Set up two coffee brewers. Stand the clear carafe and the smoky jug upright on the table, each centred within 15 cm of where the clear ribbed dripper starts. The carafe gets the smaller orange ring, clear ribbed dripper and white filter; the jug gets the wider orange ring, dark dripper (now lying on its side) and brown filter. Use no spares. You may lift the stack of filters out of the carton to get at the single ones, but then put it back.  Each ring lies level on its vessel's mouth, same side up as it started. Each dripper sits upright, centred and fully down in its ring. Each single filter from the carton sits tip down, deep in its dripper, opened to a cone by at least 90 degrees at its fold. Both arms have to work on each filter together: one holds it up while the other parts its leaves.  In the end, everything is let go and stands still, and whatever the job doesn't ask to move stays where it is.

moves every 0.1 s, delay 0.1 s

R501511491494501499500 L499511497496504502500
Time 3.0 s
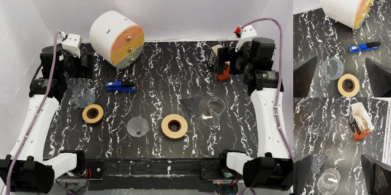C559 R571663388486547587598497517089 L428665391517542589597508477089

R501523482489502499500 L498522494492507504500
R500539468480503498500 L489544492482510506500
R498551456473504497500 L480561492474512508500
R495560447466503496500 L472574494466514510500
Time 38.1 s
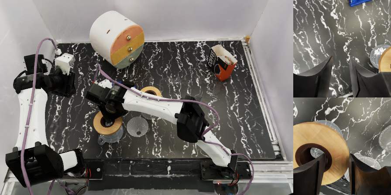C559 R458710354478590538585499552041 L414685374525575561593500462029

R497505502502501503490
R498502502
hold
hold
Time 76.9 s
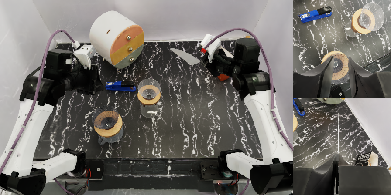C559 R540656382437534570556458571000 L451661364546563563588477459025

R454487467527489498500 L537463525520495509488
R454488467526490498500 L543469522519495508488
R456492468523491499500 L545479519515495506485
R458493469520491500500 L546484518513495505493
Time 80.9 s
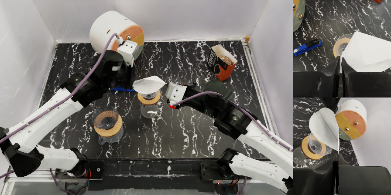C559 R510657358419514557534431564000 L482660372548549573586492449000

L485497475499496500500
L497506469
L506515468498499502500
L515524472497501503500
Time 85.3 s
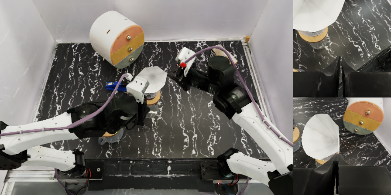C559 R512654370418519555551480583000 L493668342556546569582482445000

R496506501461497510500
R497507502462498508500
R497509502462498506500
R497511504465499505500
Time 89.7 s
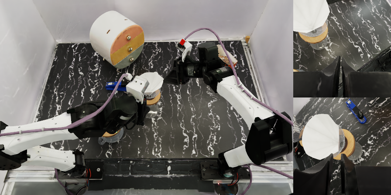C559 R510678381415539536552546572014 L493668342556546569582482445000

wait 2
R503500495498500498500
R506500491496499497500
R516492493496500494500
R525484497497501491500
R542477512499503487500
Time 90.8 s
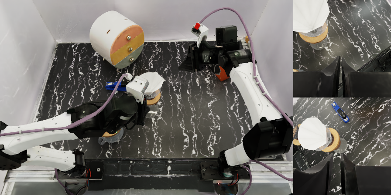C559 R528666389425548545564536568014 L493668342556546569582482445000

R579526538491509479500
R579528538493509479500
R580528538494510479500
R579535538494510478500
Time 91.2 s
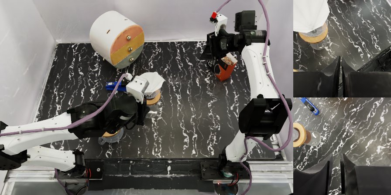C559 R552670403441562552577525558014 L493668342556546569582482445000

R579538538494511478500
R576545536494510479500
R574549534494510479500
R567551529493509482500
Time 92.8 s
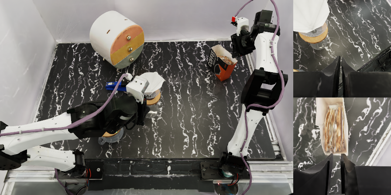C559 R594695425478581554592499539014 L493668342556546569582482445000

R500502499
hold
R499499499
R499499499
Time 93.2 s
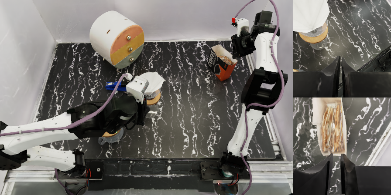C559 R595696425478582553592499539014 L493668342556546569582482445000

R499499499
R499499499
hold
hold
hold
hold
R499499499
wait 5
R500501502
R500503505502500499500
R500511506
R499521506
R498527504500500500500
R497527503
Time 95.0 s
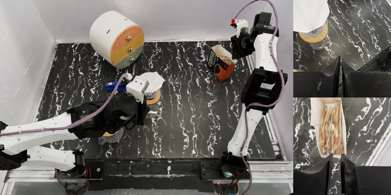C559 R595700426478582553592499539014 L493668342556546569582482445000

R497517505501500500500
R497513505
R497506505
R497506504
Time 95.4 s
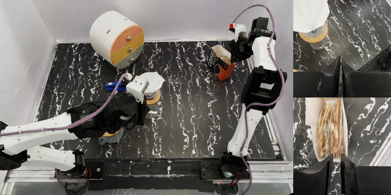C559 R595704426478582552592500539014 L493668342556546569582482445000

R497507502
R497507502
R497507501
R497505501
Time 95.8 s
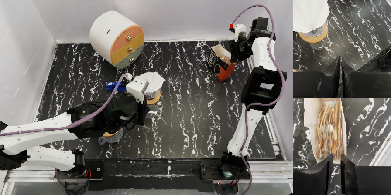C559 R595705426478582553592499539014 L493668342556546569582482445000

R499502501
hold
hold
hold
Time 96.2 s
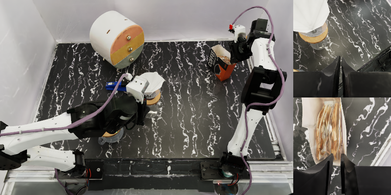C559 R595706427478582553592499539014 L493668342556546569582482445000

hold
hold
R499499499500500500486
R499499499500500499486
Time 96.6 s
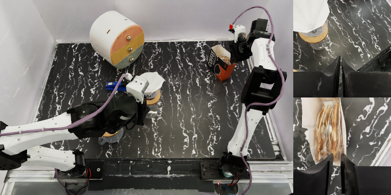C559 R595706427478582553592499539011 L493668342556546569582482445000

R500499499500500499492
hold
hold
hold
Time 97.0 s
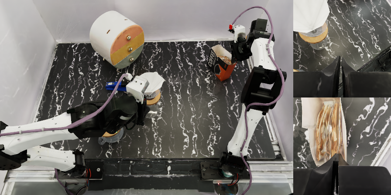C559 R595706427478582553592499539000 L493668342556546569582482445000

R499497498499500500500
R498495496498500501500
R498488495
R498480495499499502500
R498468495501499503500
R499459497503499503500
R498454496505499504500
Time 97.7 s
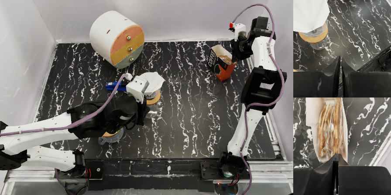C559 R595703426478582553592499539000 L493668342556546569582482445000

R497450494507498505500
R498450491508498506500
R500448490508499506500
R502449490509499506500
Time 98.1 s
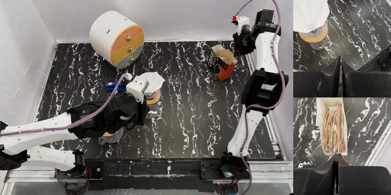C559 R594692425477579557592499539000 L493668342556546569582482445000

R501451491509499507500
R499456492508498507500
R498457494508498507500
R495456496510496506500
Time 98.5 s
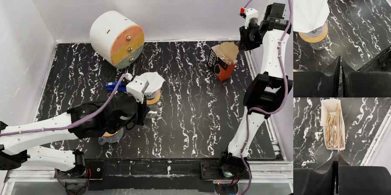C559 R596680424475574563592498539000 L493668342556546569582482445000

R492455496511494505500
R483453490513491504500
R476450485515488502500
R464450476517486501500
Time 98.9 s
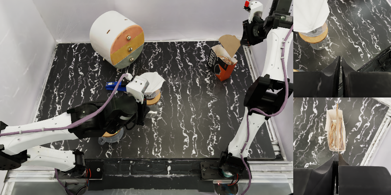C559 R594671423471568568591497541000 L493668342556546569582482445000

R455453471518484500500
R448459470518482500500
R443461473519481500500
R443465474519481500500
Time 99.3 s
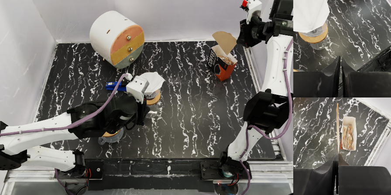C559 R582658412464559572586491550000 L493668342556546569582482445000

R445469474518482499500
R444471474519483499500
R444471474519483499500
R444474473519483499500
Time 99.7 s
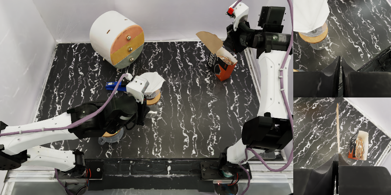C559 R564650401453549574577482561000 L493668342556546569582482445000

R444474474520484499500
R445478475520485500500 L494500501499500502500
R445480476519486499500 L489500502499501505500
R446482478520487500500 L479491506499500506500
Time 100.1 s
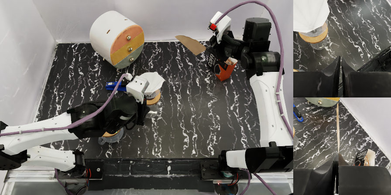C559 R545645388440537571564469571000 L493668342556546569582483445000

R446483480520488500500 L471480510500499506500
R446488480520488500500 L463464516501497505500
R446489480520489500500 L460452517502496503500
R446491481521489501500 L457448517502496504500
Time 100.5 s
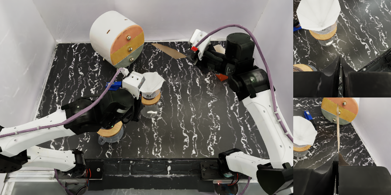C559 R525643376427526563549457575000 L487665346551551569584487447000

R446494481522489501500 L457451516502496506500
R446498481521490501500 L457455517502497508500
R445500481521490501500 L459461518501497509500
R447502481518491501500 L460468521501496510500
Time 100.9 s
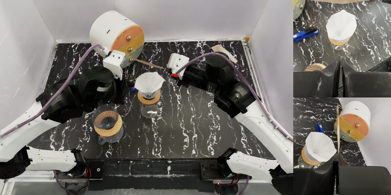C559 R506646365416518552535445576000 L475648353545549575588489453000

R450505482516492501500 L460470523501495509500
R461502489513495501500 L461478523502495508500
R469503496510497500500 L461485523502494507500
R482499505507501500500 L469495516501496506500
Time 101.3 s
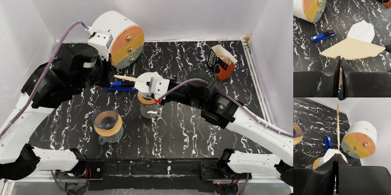C559 R491650354410513541524437574000 L463640362534550579593496463000

R490497509505502501500 L477497510501498504500
R494496510504503501500 L489496504
R495497509503502501500 L494495501
R495499509503502500500 L497495499
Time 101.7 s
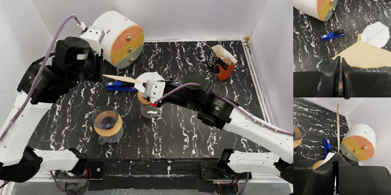C559 R489649354410512541524435572000 L457641366528552581594500467000

R495500508503501500500 L498494499
R495500507 L497494499
R497500505 L497494499
R499499503 L497494499
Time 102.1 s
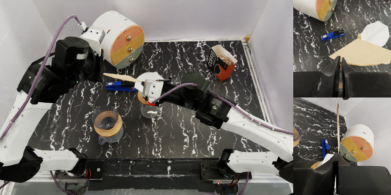C559 R488650355410511542525433570000 L457641366529552580594500466000

R500498502 L498494499
R501498501 L498494498
L499494498
L499495499
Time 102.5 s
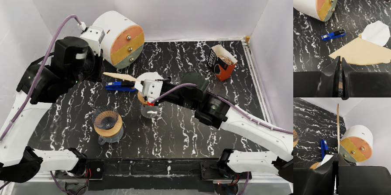C559 R488649356410510542525433570000 L456640366529552580594501465000

L499496500
hold
hold
hold
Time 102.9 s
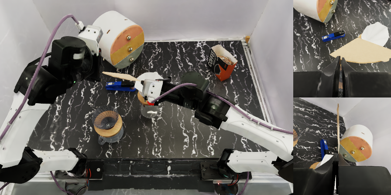C559 R488649356410510542525433569000 L456639366530551581594500465000

hold
L505502506501501498500
L509503511502502495500
L507515517501500495500
L504528521499498496500
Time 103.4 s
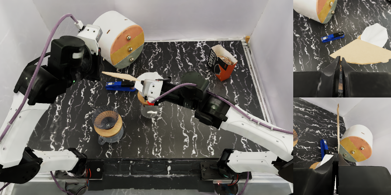C559 R488649356410510542525433569000 L456639367531550581594499465000

L502531514498498498500
L502525506
L503517496501500497500
L502514491502499496500
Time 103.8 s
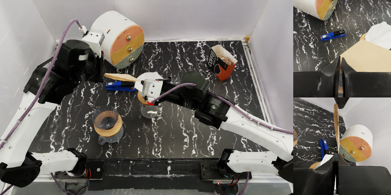C559 R488649356410510542525433569000 L455648370529553580595498467000

L504514488502500497500
L507517488
L508517491
L507516494499498499500
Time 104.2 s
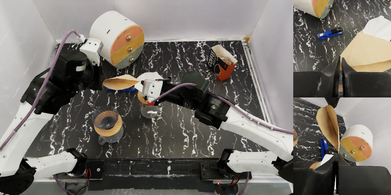C559 R488649356410510542525433570000 L456651365532551580593496465000

L504512500
L502509503500497499500
L495507498499495500500
L490505493499493501500
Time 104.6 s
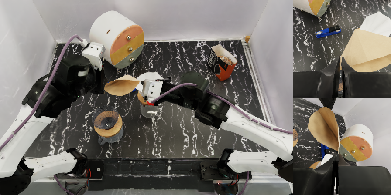C559 R488649356410511542525433570000 L457652363533551580593496464000

L491500485500492500500
L492496479500492499500
L506500476500494499500
L516505476500496498500
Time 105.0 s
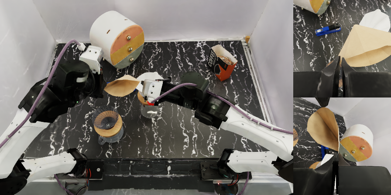C559 R488649356410511542525433570000 L456651358532550580594495465000

L524512482500499499500
L526517489499500500500
L516521509499495502500
L510522524499492503500
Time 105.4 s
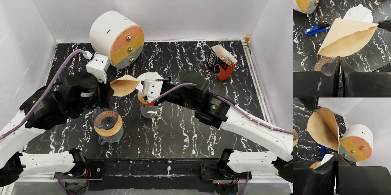C559 R488649356410511542525433570000 L464651350539548579591492459000

L507522527500491502500
L508522524500493501500
L512522512500497500500
L513519504501499498500
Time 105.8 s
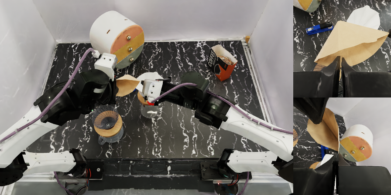C559 R488649356410511542525433570000 L466657356533550580594494465000

L516518502501500497500
L517519500501500496500
L518516501501500495500
L518514501501499494500
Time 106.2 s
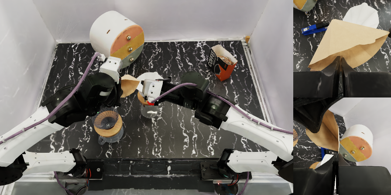C559 R488649356410511542525433570000 L470661356535550579593493463000

L519512503501499493500
L520512504501499493500
L520513505501499494500
L521514506500500495500
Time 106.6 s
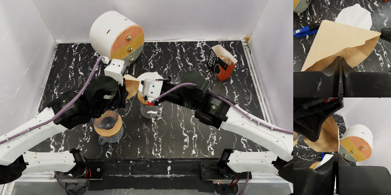C559 R488649356410511542525433570000 L474663356539547579592489462000

L519514506500500497500
L516514505
L512513503
L509512501
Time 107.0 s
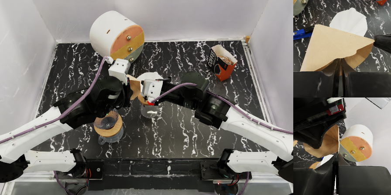C559 R488649356410511542525433570000 L478664358540545580591486462000

L502513497497499501500
L496514492496497503500
L490509483496498504500
L485502475496499506500
